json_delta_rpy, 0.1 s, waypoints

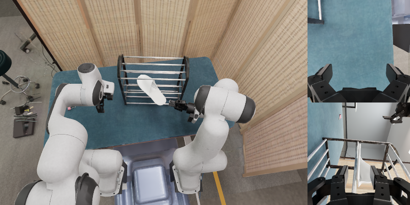R 386 -161 186, 31 95 -1, -5 3 100, 36. L 323 252 308, -2 1 -100, -100 0 2, 85. Camera -131 -6 1204, 46 -3 -89, -3 -100 2

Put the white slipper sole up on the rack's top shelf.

{"right": {"position": {"x": 0.0, "y": 0.0, "z": -2.0}, "rotation": {"roll": 1.6, "pitch": 1.3, "yaw": 0.0}}}
